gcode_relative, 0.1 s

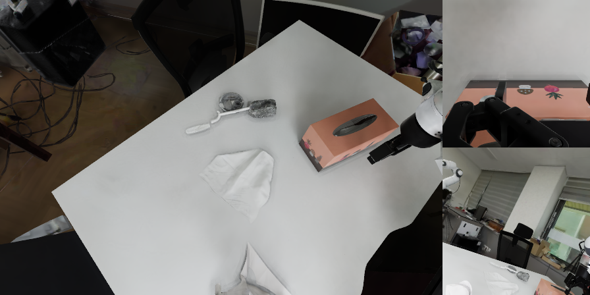R 444 -100 148, 2 0 -100, 23 97 0, 88. Camera 497 403 722, 35 -27 -89, -61 -79 0

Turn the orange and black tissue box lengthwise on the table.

G91 G1 X2.1 Y0.2 Z-12.1 A-0.2 B-0.1 C-0.1 S88.4
